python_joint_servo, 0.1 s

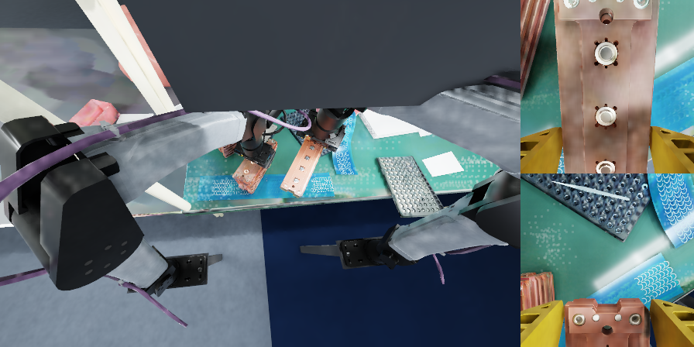R joints 37 103 95 -75 20 70, 318 -138 185, 30 -21 -93, -56 -83 1, 60. L joints -42 108 86 -53 -2 -8, 313 41 113, 22 -14 -97, -54 -84 0, 60. Camera 44 71 557, 42 -8 -90, -8 -100 5
right.servo_j([0.654, 1.796, 1.653, -1.308, 0.354, 1.220])
right.gripper.move(0.060)
left.servo_j([-0.729, 1.889, 1.500, -0.923, -0.042, -0.147])
left.gripper.move(0.060)

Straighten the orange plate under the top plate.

right.gripper.move(0.019)
left.servo_j([-0.737, 1.917, 1.546, -0.939, -0.051, -0.153])
left.gripper.move(0.020)
